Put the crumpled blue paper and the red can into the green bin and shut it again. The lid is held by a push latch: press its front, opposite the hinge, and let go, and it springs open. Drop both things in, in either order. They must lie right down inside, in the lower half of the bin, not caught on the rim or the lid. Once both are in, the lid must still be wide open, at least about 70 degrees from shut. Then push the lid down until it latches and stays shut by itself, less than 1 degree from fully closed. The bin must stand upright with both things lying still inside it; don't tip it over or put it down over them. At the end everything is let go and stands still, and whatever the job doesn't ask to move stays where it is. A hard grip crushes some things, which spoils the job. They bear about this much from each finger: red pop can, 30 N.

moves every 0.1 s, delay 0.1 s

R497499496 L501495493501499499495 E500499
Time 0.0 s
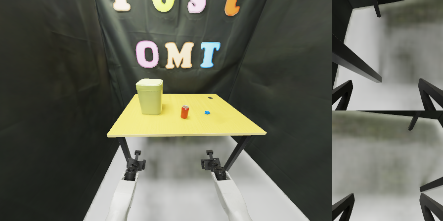C531 R586688362510561578599486498089e575657211 L442690363492562578599517497089e447657212 E500531

R494499491 L500488488502499497495
R486497482 L503478472504498495483
R479498474 L503470460505497493486
R473497467 L505464450505496492476
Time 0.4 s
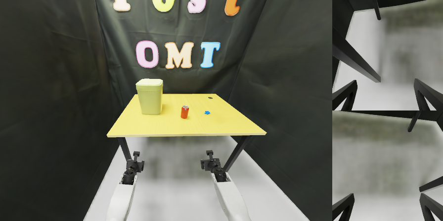C531 R583685359511560579599485498089e573657208 L442683357493559581599513499073e449657205 E500531

R472496465 L506462447505496491483
R472495464 L505453457506496492475
R473495464 L504447467506496494485
R475494466 L504439481507496497476
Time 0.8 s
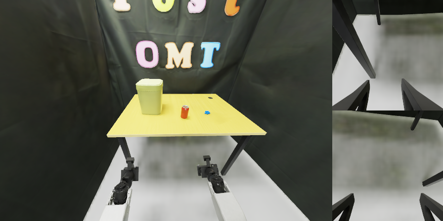C531 R572682347510560579599485498089e568656196 L444667339495553584600503504038e455654187 E500531

R478492469499500503500 L503432490508496499485e507500498
R485488476499500505500 L503434495507496500482e502502507
R490484482498500507500 L502437497506496500491
R495482488498500508500e503498493 L503453500505498499489
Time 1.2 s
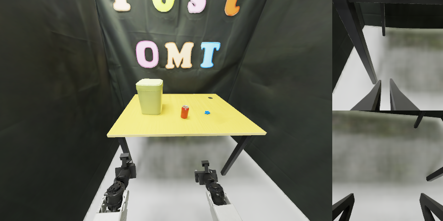C531 R565678336508562578599489499089e563654186 L444643334489546588599502511008e458654184 E500531

R499480493499500508500e505500497 L502467501504498499500
R502486495499500505500 L501485500e493501505
R503491497499500503500 L501494500e488500501
R499497498 L501497500
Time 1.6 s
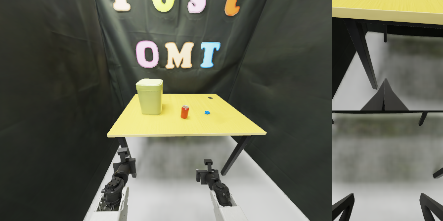C531 R564671334503563578600498498089e563654185 L446632334488543590599500514000e459655188 E500531

L498497500
R500501499 L499497500
R500502498 L499497500
L500498500
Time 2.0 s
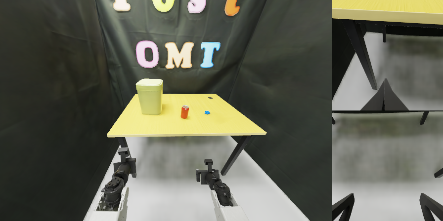C531 R564671334502563577600499498089e563654185 L446632334488543590599501513000e456655188 E500531

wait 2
R500493500e499493500 L500493500e499493500
R500486500e499486500 L500486500e499486500
R500480500e500480500 L499480500e499480500
R500478500e500478500 L500477500e499478500
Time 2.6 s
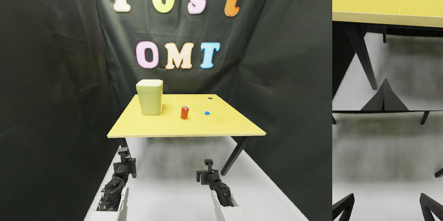C531 R564671333501564577600500499089e563654184 L446632334488543590599500513000e457655188 E500531

R500477500e500477500 L501477500e499477500
R500477500e500477501 L500477500e499477500
R500477500e500477500 L500477500e500477500
R500477500e500477500 L500477500e500477500
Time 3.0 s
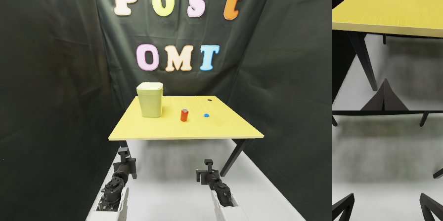C531 R564671333501564577600500499089e563654184 L446631334488543590599500513000e457655188 E500531

R500477500e500477500 L500477500e500477500
R500477500e500477500 L500477500e499477500
R500477500e500477500 L500477500e499477500
R500477500e500478501 L501477501e499477500
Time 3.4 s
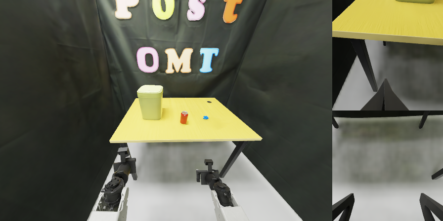C531 R564671333501564577600500499089e563654184 L446631334488543590599500513000e457655188 E500531

R500477500e500478500 L501478500e500477500
R500477500e500478501 L500478500e500477500
R500478500e500477501 L500478500e500477500
R500478500e500477500 L500477500e499477500
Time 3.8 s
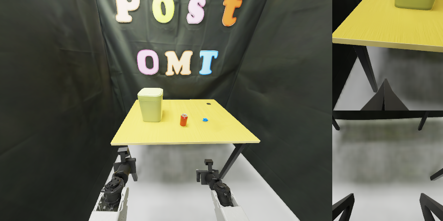C531 R564671333501563577600500499089e563654184 L446631334488543590599500513000e457655188 E500531

R500478500e500477501 L500477500e499477500
R500478500e500477501 L500477500e499477500
R500478500e500477501 L500477500e500477500
R500477500e500477501 L500477500e500477500
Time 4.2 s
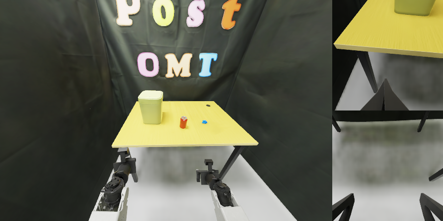C531 R564671333501563577600500499089e563654184 L446631334488543590599500513000e457655188 E500531

R500477500e500477501 L500477500e500477500
R500478500e500478500 L500477500e500477500
R500478500e500478501 L500477501e500478500
R500477500e500477500 L500477500e500477500
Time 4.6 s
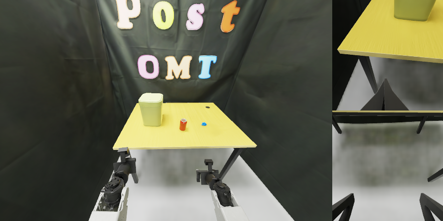C531 R564671333501563577600500499089e563654184 L446631334488543590599500513000e457655188 E500531

R500477500e500477500 L500478500e500477500
R500477500e500477500 L500478500e500477500
R500477500e500478501 L500477500e500477500
R500477500e500477501 L501478500e500477500
